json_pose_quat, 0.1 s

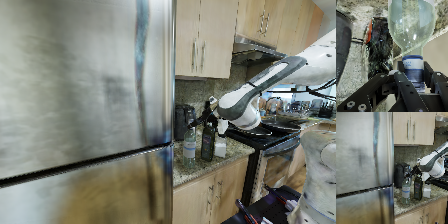R 450 260 265, 67 38 -64, -49 87 0, 30. Camera -58 617 484, 91 -37 -21, -38 -93 0
{"arm": {"position": [0.450, 0.260, 0.265], "rotation": [0.411, -0.230, 0.875, 0.109], "gripper": 0.030}}

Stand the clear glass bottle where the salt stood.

{"arm": {"position": [0.454, 0.267, 0.262], "rotation": [0.410, -0.238, 0.874, 0.107], "gripper": 0.000}}
